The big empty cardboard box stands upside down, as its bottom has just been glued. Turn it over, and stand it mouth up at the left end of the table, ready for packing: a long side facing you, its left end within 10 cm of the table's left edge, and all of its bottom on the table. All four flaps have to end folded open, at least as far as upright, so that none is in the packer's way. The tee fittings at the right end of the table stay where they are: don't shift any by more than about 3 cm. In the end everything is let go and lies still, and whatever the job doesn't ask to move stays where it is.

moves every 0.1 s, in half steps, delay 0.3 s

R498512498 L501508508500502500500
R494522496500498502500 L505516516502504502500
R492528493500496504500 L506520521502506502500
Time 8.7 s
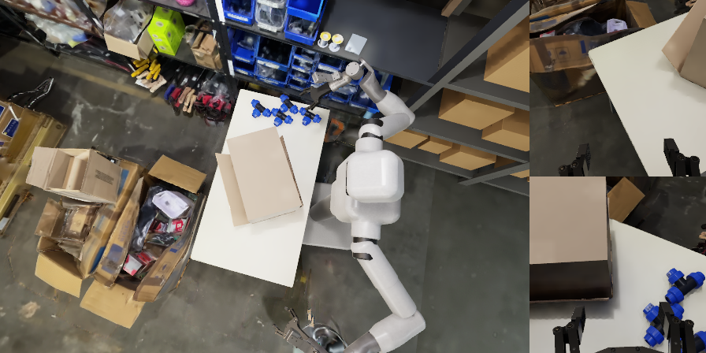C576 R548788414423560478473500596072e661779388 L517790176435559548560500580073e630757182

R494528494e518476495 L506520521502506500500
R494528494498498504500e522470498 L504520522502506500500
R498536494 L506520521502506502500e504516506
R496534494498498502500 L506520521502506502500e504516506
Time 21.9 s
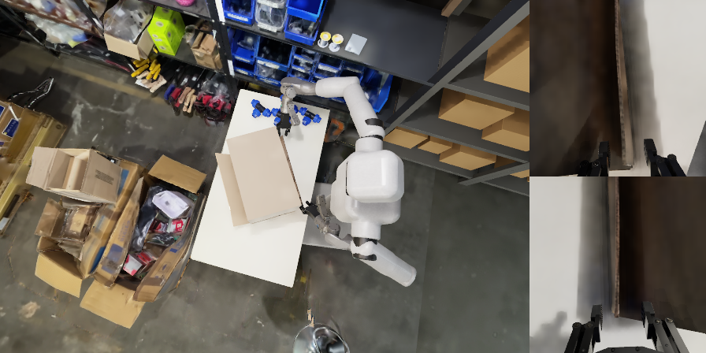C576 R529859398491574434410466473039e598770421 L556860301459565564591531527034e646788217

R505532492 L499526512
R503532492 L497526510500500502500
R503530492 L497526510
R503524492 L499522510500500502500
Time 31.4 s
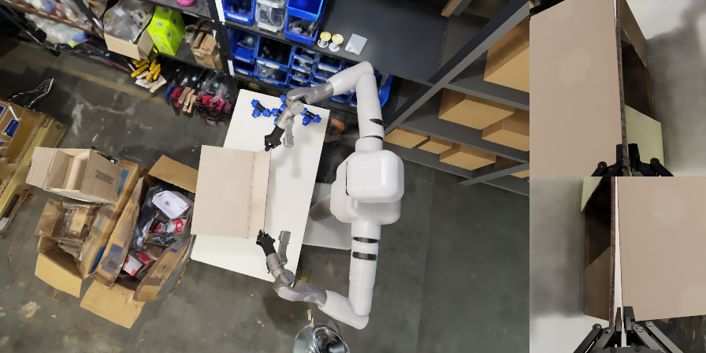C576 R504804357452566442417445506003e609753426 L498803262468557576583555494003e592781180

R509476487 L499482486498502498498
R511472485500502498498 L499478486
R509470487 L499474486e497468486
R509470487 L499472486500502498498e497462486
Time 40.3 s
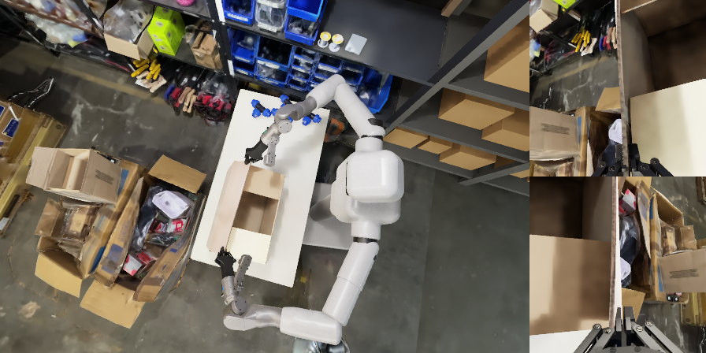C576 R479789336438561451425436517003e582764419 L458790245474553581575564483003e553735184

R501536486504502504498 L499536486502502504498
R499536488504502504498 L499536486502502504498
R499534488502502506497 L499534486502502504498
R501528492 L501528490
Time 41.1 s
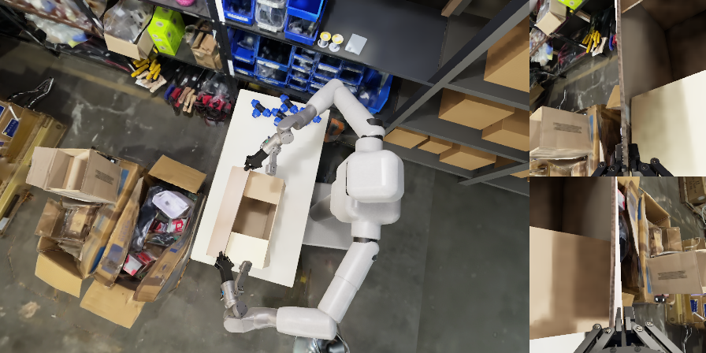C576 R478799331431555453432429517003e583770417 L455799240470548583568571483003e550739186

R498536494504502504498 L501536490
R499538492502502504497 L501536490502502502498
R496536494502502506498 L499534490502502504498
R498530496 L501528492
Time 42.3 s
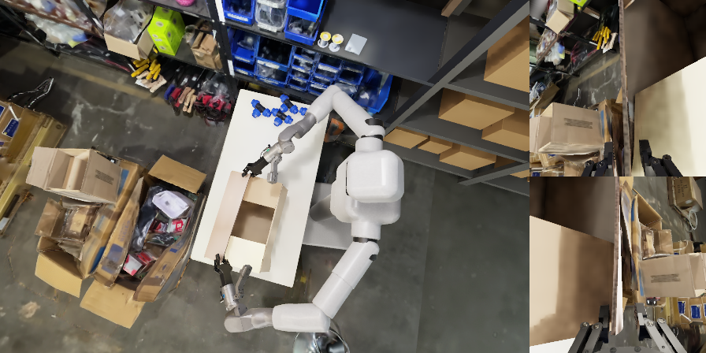C576 R477809326427551455437424515025e583776413 L452808235467543584562577485025e546746188

R481488507498502498540 L512494479498500498530
R475482506498500498534 L508486473500498500519
R476478504498500498515 L508486475
R476480504498500498506 L510486475
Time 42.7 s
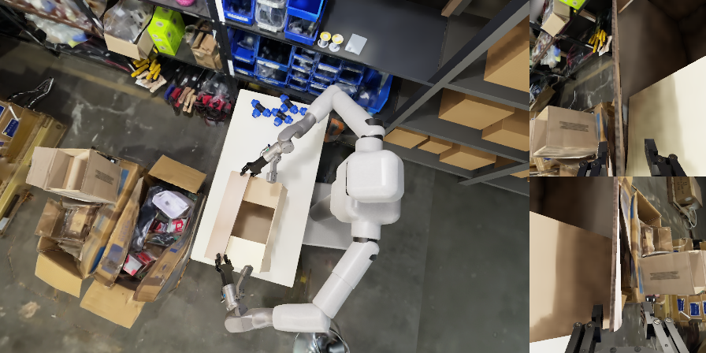C576 R476809328427552456437424516047e582776413 L454809235468544584563576484044e546746188

R476478504 L508486473
R476480504500500498500 L508486473
R478480502 L508488475
R476482502498500498500 L511488481500496498483
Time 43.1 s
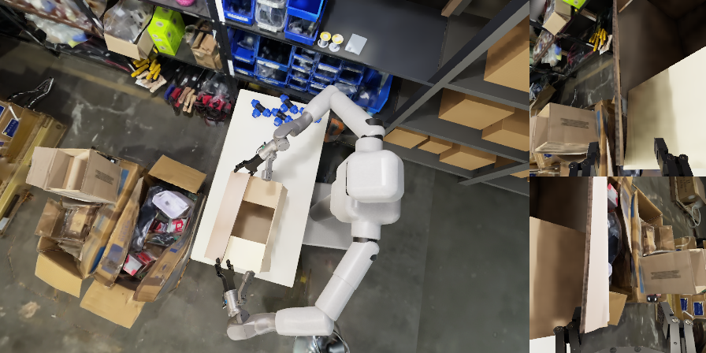C576 R472806329428553455435425516071e579775412 L456806230468544584563576484054e549745186

R474484504 L515490485502494496483
R469484506498500498500 L521488490502494494489
R469486506496500496500 L521490490502492494500
R469484506e479504484 L519486491504492494500
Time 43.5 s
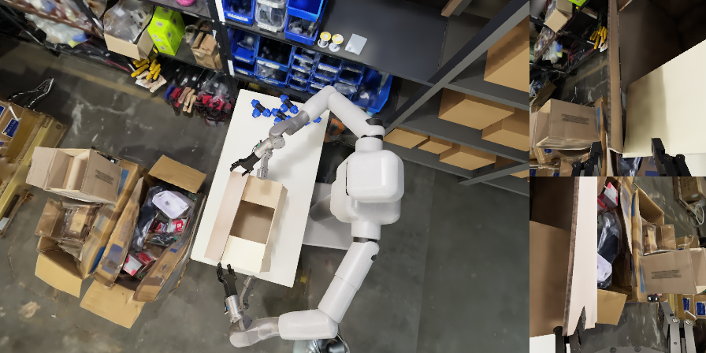C576 R467804330429554455434427516071e576774411 L458804225467544584564576486045e552743184

R469484506498500496500e479504484 L519488491504494494500
R471486506 L519488491502494494500
R478486504 L515492493502494496500
R478490504498500496500 L515490493502494496487
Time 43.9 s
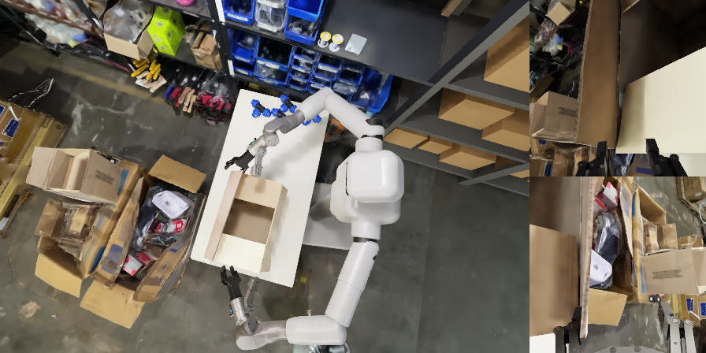C576 R462802331431556455432429517071e572774409 L462802223464544583568573491038e559742180

R474494504498500494500 L519490491502492494487
R467492506498500496500 L521488490504492494492
R470496504498500496500 L521488492504494494500e533498488
R471496506496500494500 L519488491502492494500
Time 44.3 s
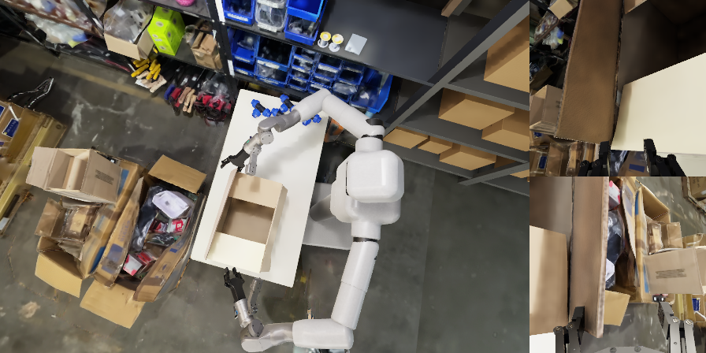C576 R458801332432558454430431517071e569774407 L465801222462544582571571495034e563742177

R472496504496500494500 L519488489502492494500
R469496506498500494500 L521486492504494496500
R478496502 L512488495502496498500
R478498502498500496500 L513488493502494496486
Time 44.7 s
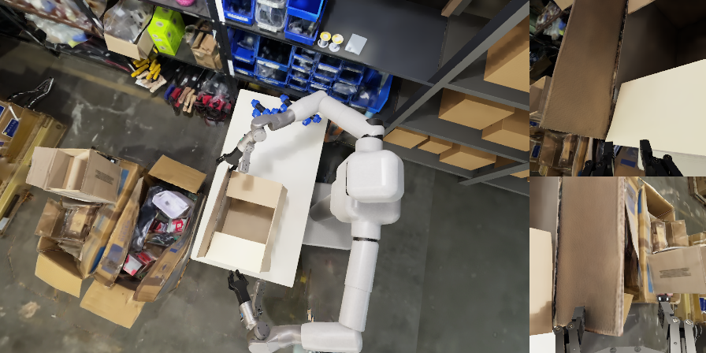C576 R451800334435560453427435519071e564772404 L469799219459544580574567501026e572742174

R476502502 L517486491502492494486
R472504504498500494500 L519486491504492496492
R474504504498500494500 L519484493504494496500
R472502504496500494500 L519486491502494494500
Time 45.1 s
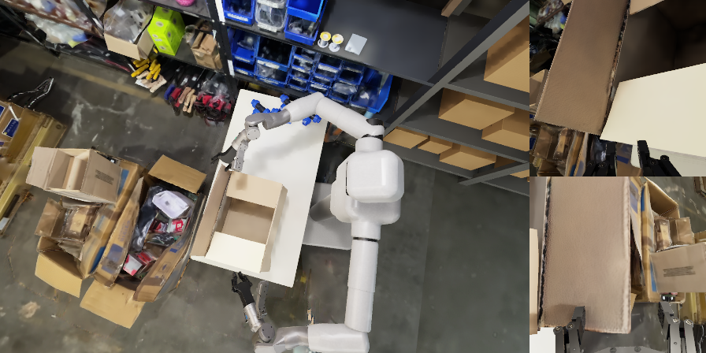C576 R446800336437562453425437519071e560770401 L473797217457544579577564506018e578745172

R472504504496500494500 L517484491504492496500
R472504504 L517486491504492496500
R480502503498500496500 L515490493502494496500
R496492500 L510488495502496498487
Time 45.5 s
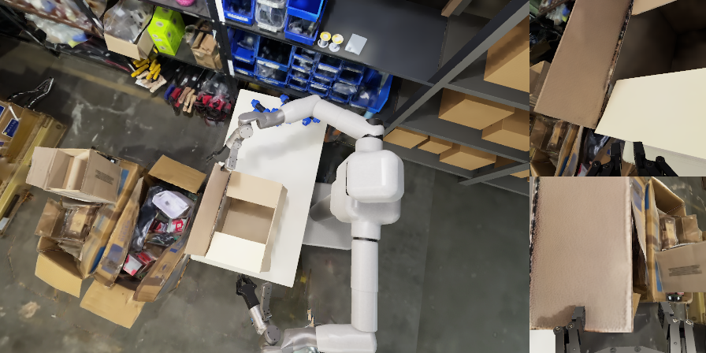C576 R441801337440564452422441520071e556769397 L476795215455544578579560512013e585748171

R506482498 L512490495502496498487
R512480499 L513490493502496496495
R510480503e506506504 L510490495502496496500
R508480501e504506502 L508490497
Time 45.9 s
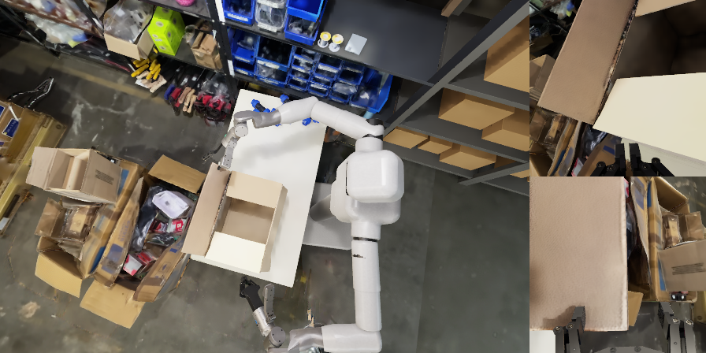C576 R438801338441565452420443521071e553767394 L479793214453544576580558516003e590751171

R508486499 L508492497500496498500
R508488499 L508494495
R508490503 L508492497502498500500
R508490501 L506494496502496498500
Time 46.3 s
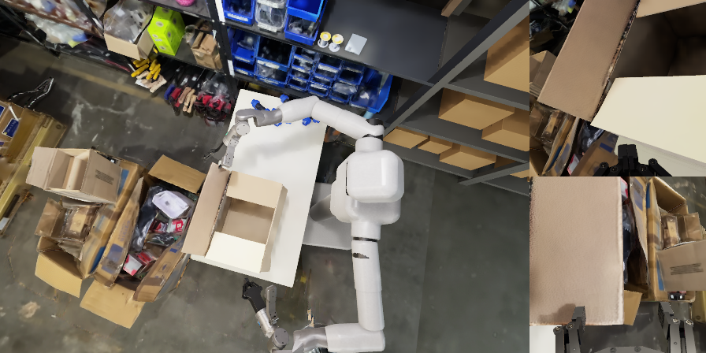C576 R440798338441565452421443521071e554767396 L482792212452545575581555519000e594753171

R506490500 L504496498
R506492498 L504494498
R504492498 L506496496500498498500
R504490498 L504496496
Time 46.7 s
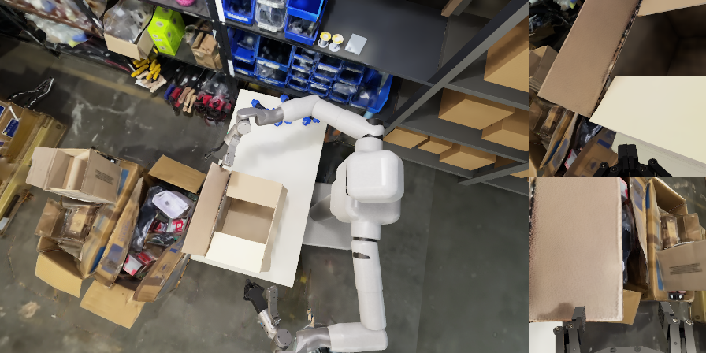C576 R441796339441565452421443521071e555767397 L483791212450545575581554522000e596754171

R504490500 L504496498
R504490500 L504496498
R504490500 L504496498502498500500
R504490498 L502496498
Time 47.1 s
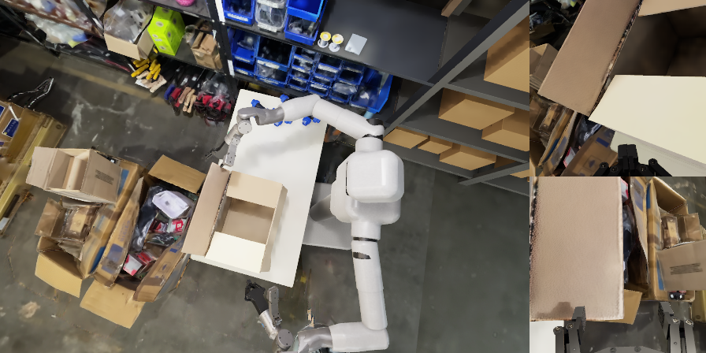C576 R442795339441565452420443521071e555767397 L484791211450545574582553523000e598755171

R504490500 L502496498500498498500
R504490500 L504496498
R504490500 L504496498
R504490498 L504498498502498500500
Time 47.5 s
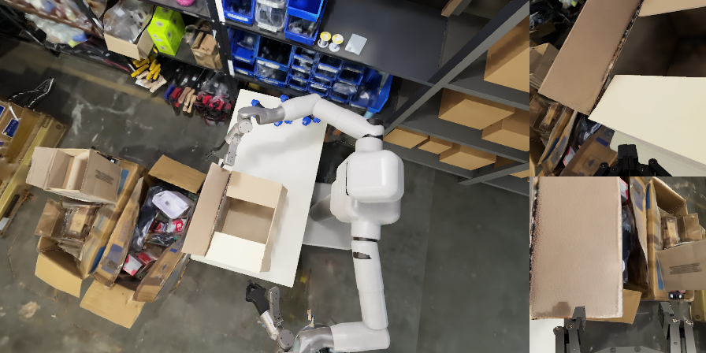C576 R442794339441565452420443521071e555767398 L485790211450545574582553524000e599756171

R504490498 L504496498
R502492500 L504496498500498498500e504490498
R502494500 Le500490498
R500494498
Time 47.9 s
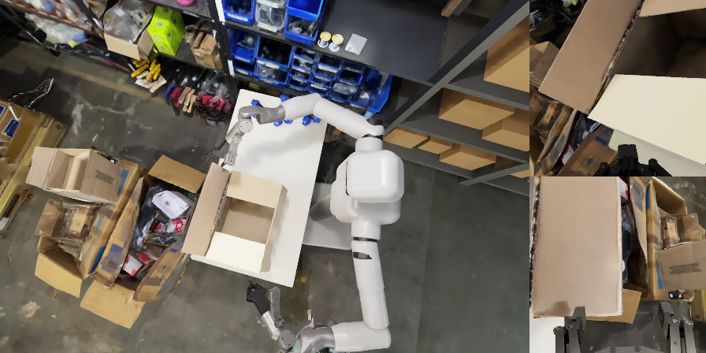C576 R443793339441565452420443521071e556767398 L486790210449545574582552525000e600756172

R500496498
R500496498
hold
hold
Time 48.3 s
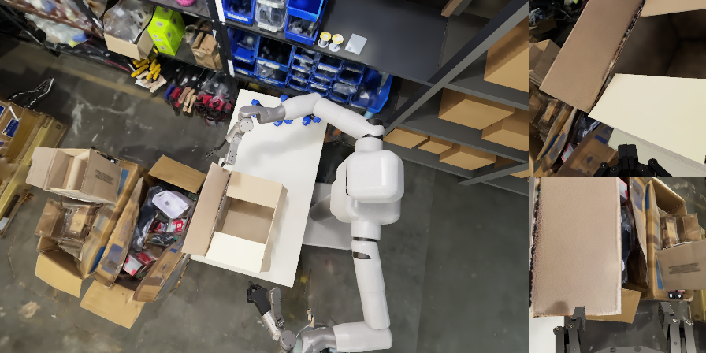C576 R443792339441565452420443521071e556766399 L486789210449545573582551526000e600755172

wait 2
R504498506e504498506
R512494525e517496519
R524492552500500504500e535494541
R539490573e554490556
R556492588502502502500e569484565
R569488593e583478570
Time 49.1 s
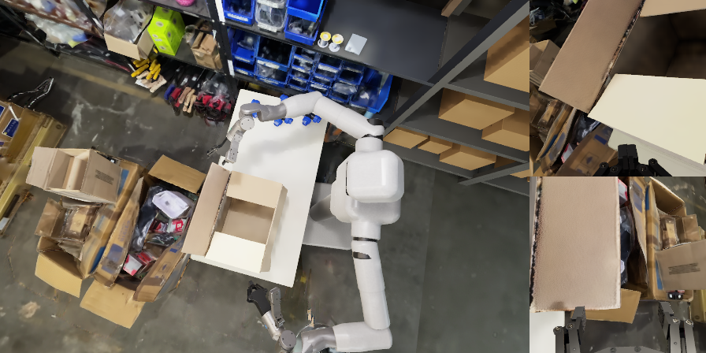C576 R445790342441564451421443521071e558765402 L486789210449545573582551526000e600755172

R581488592502502502500e595472569
R590488587e604466564
R599490576e608458554
R602490564504500498500e607454542
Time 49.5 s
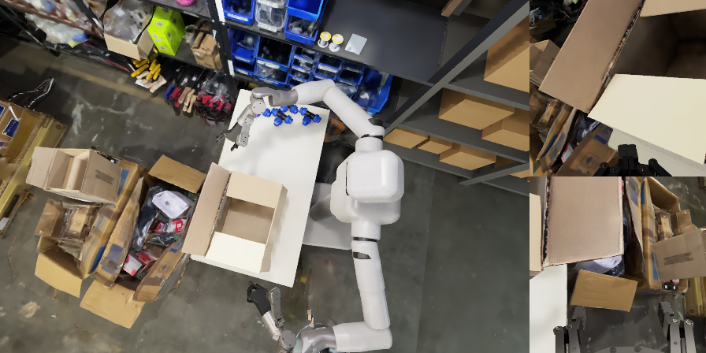C576 R457786359439562451422441522071e573761414 L486789210449545573582551526000e600755172

R598494551504498496500e600454530
R589496539e589456519
R576498528502500496500e575462512
R559500518e556470504
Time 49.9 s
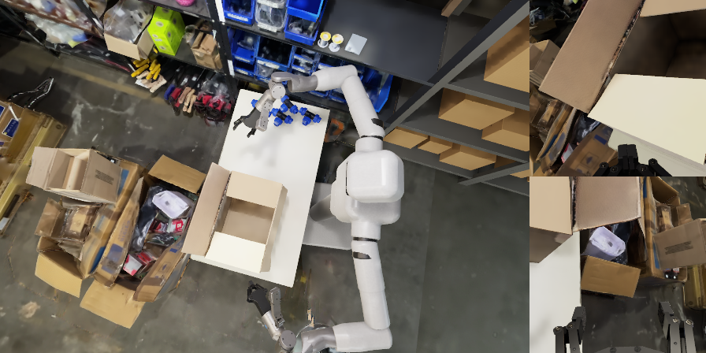C576 R477783373439562451422441521071e594753424 L486789210449545573582551526000e600755172

R533500511502500496500e532482502
R514504505e512492501
R504502500
hold
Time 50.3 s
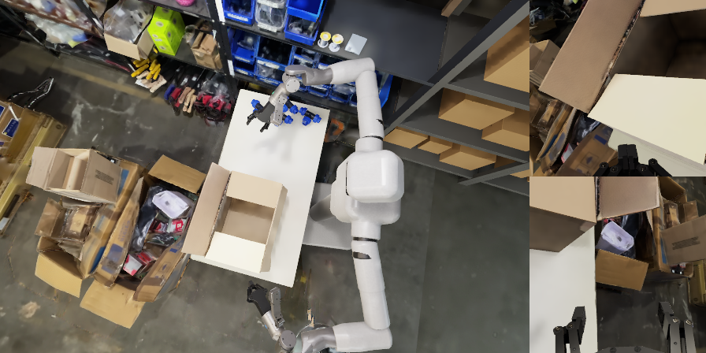C576 R490781378441564451421442520071e607746427 L486789210449545573582551526000e600755172

hold
hold
hold
hold
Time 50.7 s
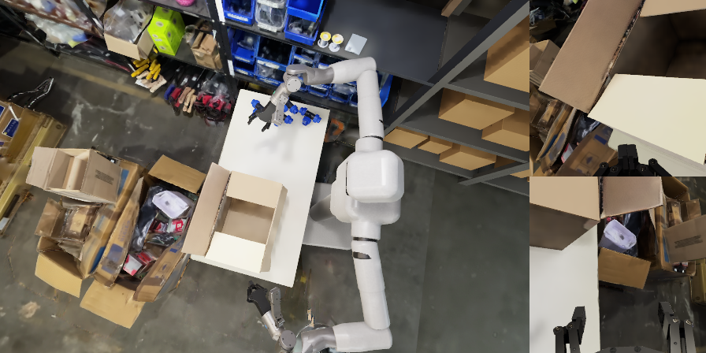C576 R491781378441565452420443520071e608745427 L486789210449545573582551526000e600755172

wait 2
L500502500e500502500
L500510500500498498500e500506500
L498518500502496496500e500512502
L498524502504494494500e502520504
L498532506505494492500e500528504
L497538514505494490500e498534506
L494542524505494490500e495538508
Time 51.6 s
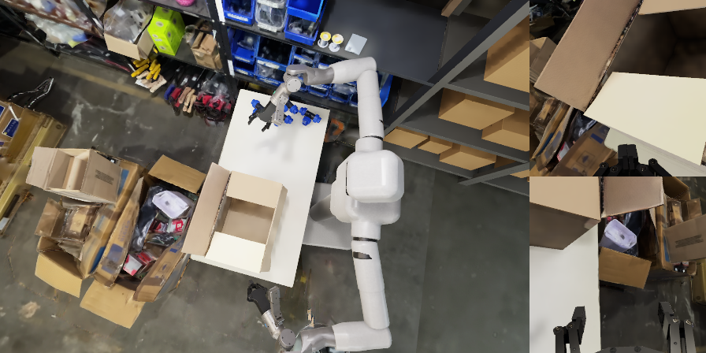C576 R491782378441565452420443520071e608745427 L486792210449546573583549528000e600757172

L491544535507496490500e489544509
L490546547509498489500e483548513
L488544559507500488500e477550514
L482542575507502488500e469550516
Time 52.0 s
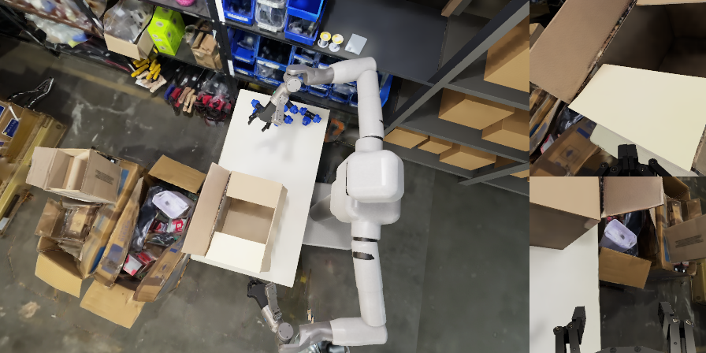C576 R491782378441565452420443520071e608745427 L485801214449548572585541532000e599764173

L479536589507506490500e460548519
L481530599505508492500e452546521
L480522607501510492500e446540522
L482514613498514494500e438534523
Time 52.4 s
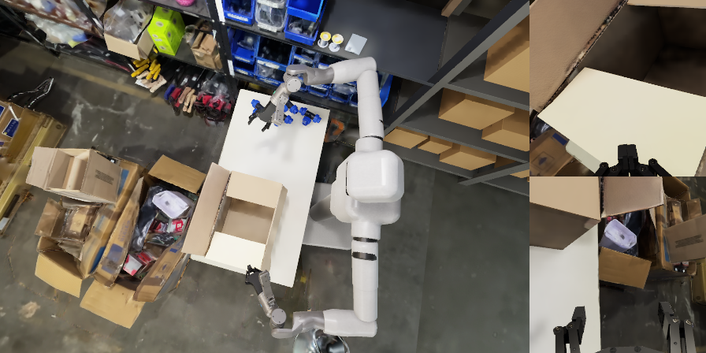C576 R491782378441565452420443520071e608745427 L484810224453549573588532534000e595772176

L482506613498516496500e434528525
L484500611494516498500e434520525
L486496605492516501500e434512525
L489490597492516503500e438506523
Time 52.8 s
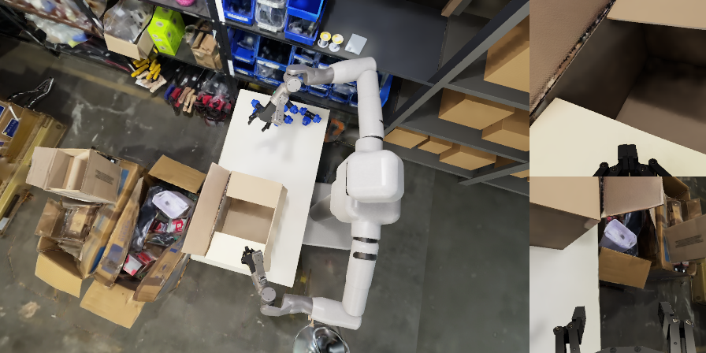C576 R491782378441565452420443520071e608745427 L480817244462553576592526528000e585780180

L492490586490514503500e440500524
L493488574488512503500e446496520
L495488562490512503500e452492519
L496490548492510505500e463492515
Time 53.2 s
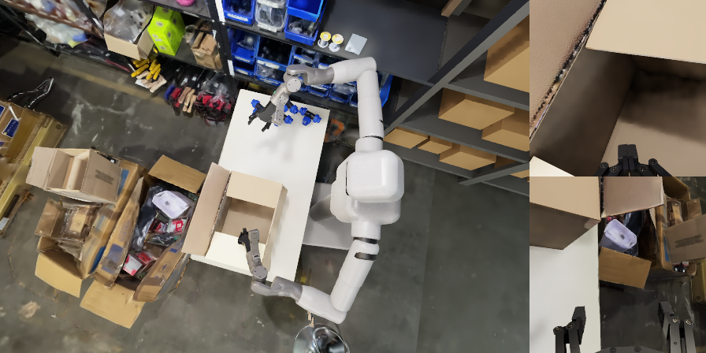C576 R491782378441565452420443520071e608745427 L478818267472558576595526515000e571783185

L497494534492506503500e473492510
L498494522e483494507
L497494510e494498504
L498498502
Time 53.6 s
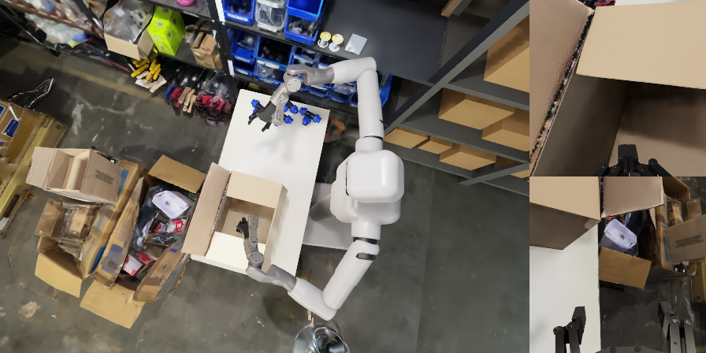C576 R491782378441565452420443520071e608745427 L477817278476564573596529506000e563782189

hold
hold
hold
L499508508
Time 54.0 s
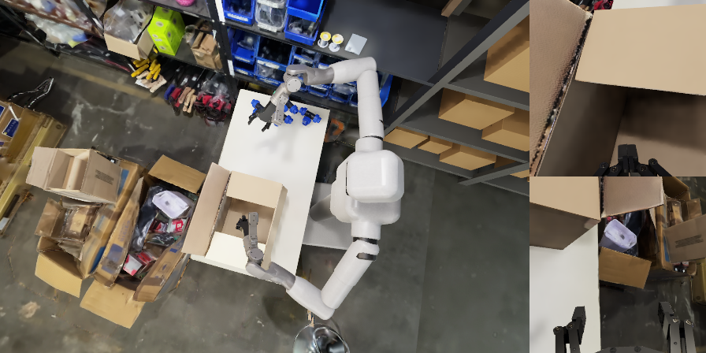C576 R491782378441565452420443520071e608745427 L477816280477564573596529505000e561781189

L503518514
L507526517
L507528517
L507528517
L507528515
L507528515
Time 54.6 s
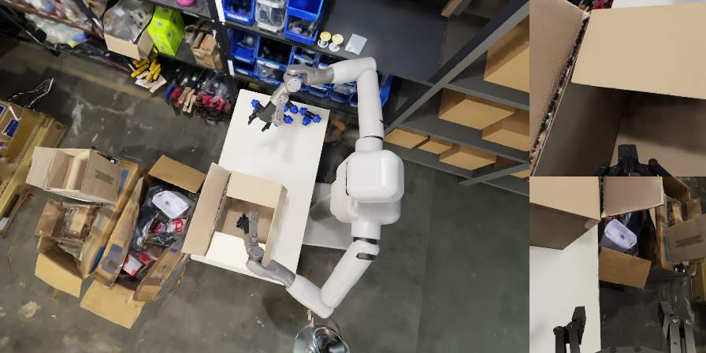C576 R491782378441565452420443520072e608745427 L477819282476564573595530505000e561783190

L505520510
L505520512
L505522514
L509526519
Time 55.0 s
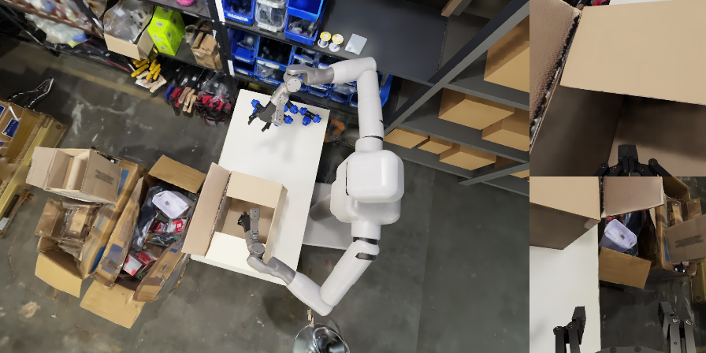C576 R491782378441565452420443520072e608745427 L478824285476564573595529505000e561785192

L507526519
L507526519
L507526519
L509526519
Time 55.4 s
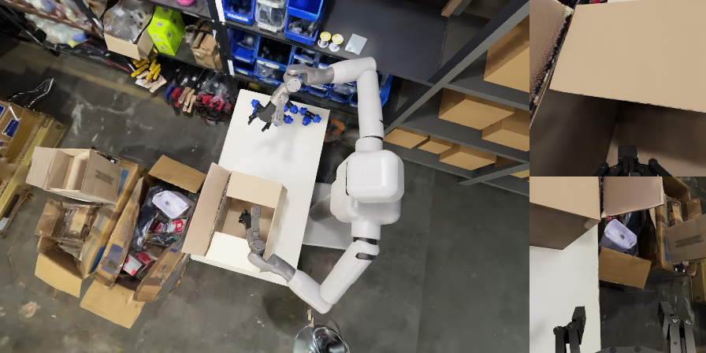C576 R491782378441565452420443520072e608745427 L479828288476564573595530505000e561787193

L507516513
L507514515
L504516520
L508520525
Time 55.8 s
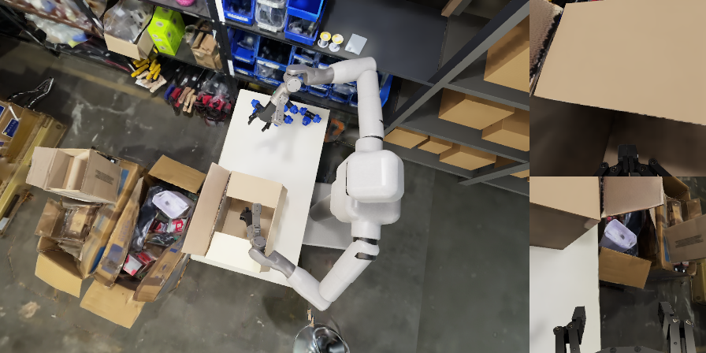C576 R491782378441565452420443520072e608745427 L480832291476564573595530505000e561789195

L510518525
L510518525
L510518525
L508518525
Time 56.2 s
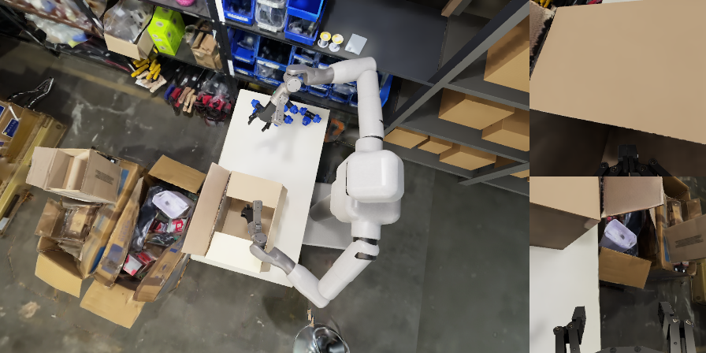C576 R491782378441565452420443520072e608745427 L481835295476564573595530505000e560791197

L505514514
L505496508
L503482508
L503472514
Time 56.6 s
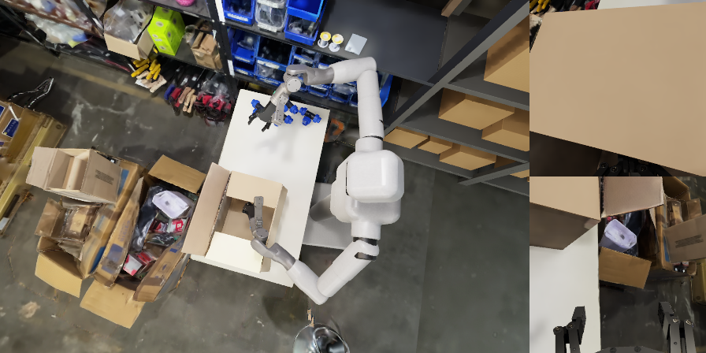C576 R491782378441565452420443520072e608745427 L482838301476564573595529505000e560793200

L503470514
L503470514
L503470514
L503468514
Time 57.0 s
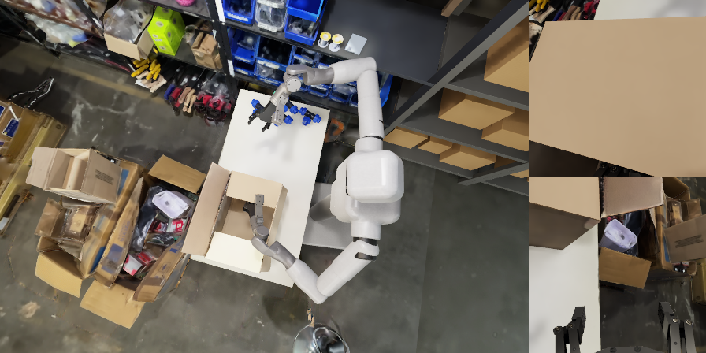C576 R491782378441565452420443520072e608745427 L483835302476565572596529505000e559793201

L503466514
L503466512
L503466512
L503466510
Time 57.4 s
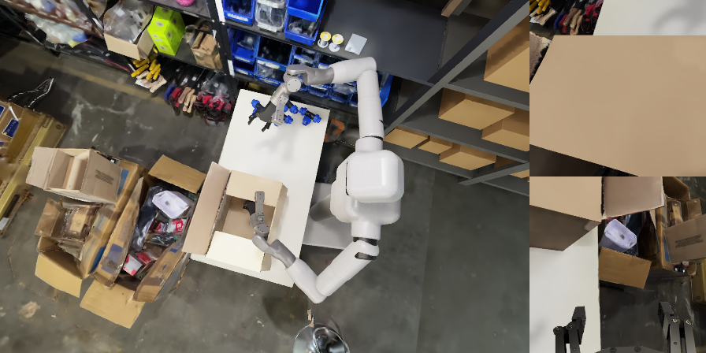C576 R491782378441565452420443520072e608745427 L484830304476565572596529505000e557792201

L503466510
L501466510
L499478508
L501480512
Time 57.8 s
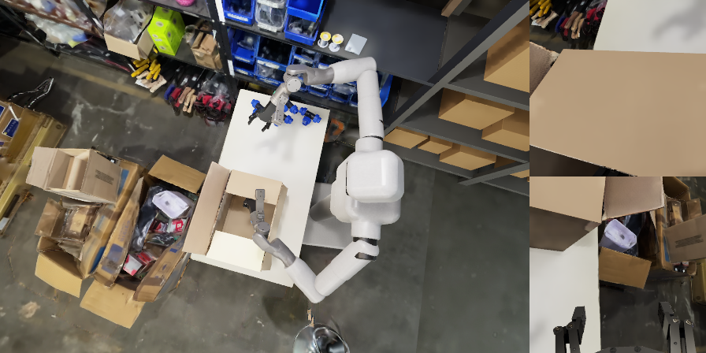C576 R491782378441565452420443520072e608745427 L484824306476565572596529505000e556791202

L505478516
L506472521
L506474521
L506476521
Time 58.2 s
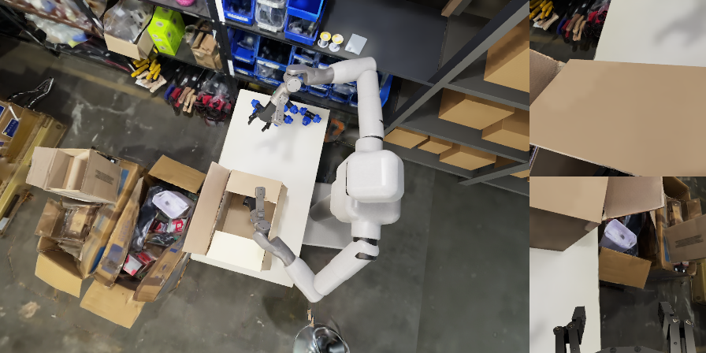C576 R491782378441565452420443520072e608745427 L484820308476565572596529506000e554791203

L506476521
L508476521
L507484515
L507488519
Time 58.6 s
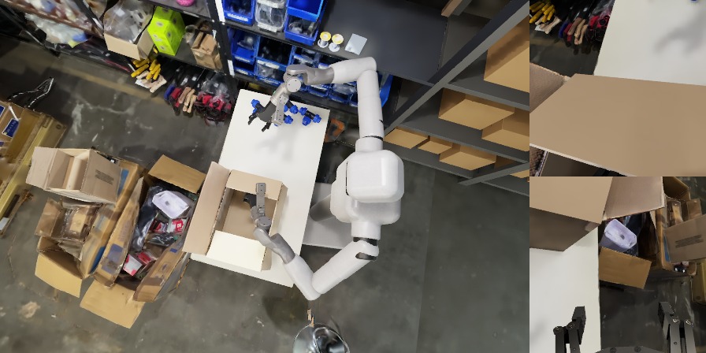C576 R491782378441565452420443520072e608745427 L485815312476564573596529506000e552790205

L506488523
L510486529
L510486529
L510486529
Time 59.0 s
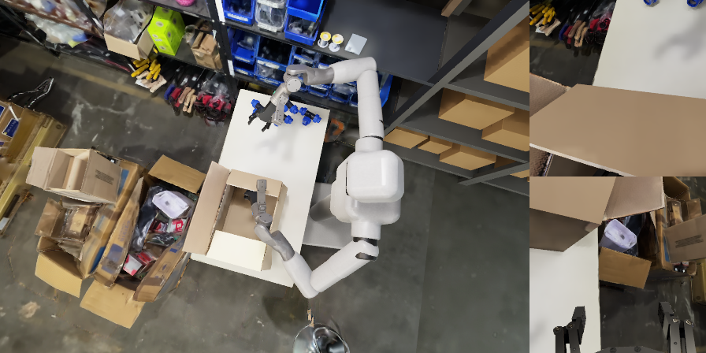C576 R491782378441565452420443520072e608745427 L486812315476564573596529506000e550790207

L510486529
L508486529
L507490519
L507494519
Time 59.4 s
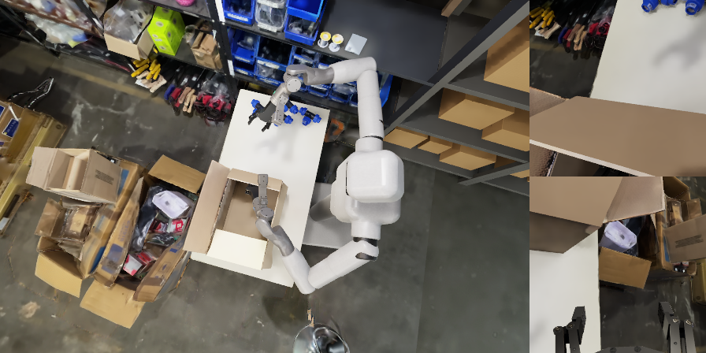C576 R491782378441565452420443520072e608745427 L488810320476565573596529506000e548791210

L506496525
L510496531
L508496529
L508496529
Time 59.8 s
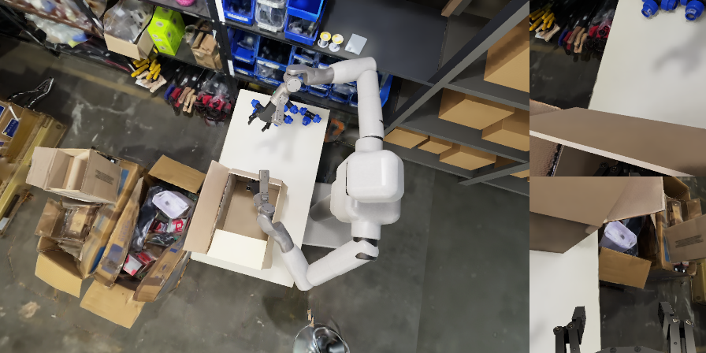C576 R491782378441565452420443520072e608745427 L489808324476564573596529506000e545791214

L508496529
L508498531
L505500518
L505502518
